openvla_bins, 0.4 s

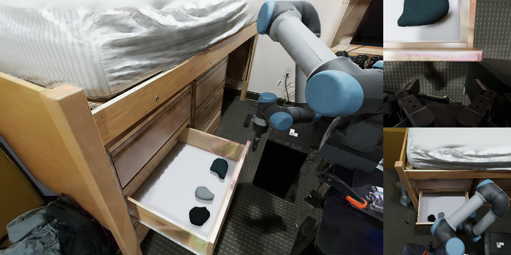R 349 97 1008, 1 81 59, 45 -53 72, 85. Camera 0, 2 -80 -60

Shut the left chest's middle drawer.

127 143 140 128 128 128 255
